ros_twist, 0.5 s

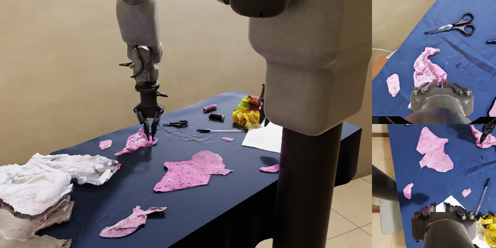R 256 -188 91, 9 37 -93, 97 -25 0, 23. L 522 33 20, 6 -7 -100, -77 -64 0, 12. Camera -498 880 625, 66 -65 -39, -70 -71 0

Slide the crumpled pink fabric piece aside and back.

right_twist: {linear: {x: 0.000, y: 0.000, z: 0.000}, angular: {x: 0.00, y: 0.00, z: 0.00}}
right_gripper: {position: 0.022}
left_twist: {linear: {x: -0.014, y: -0.007, z: -0.002}, angular: {x: 0.00, y: 0.00, z: 0.00}}
left_gripper: {position: 0.012}
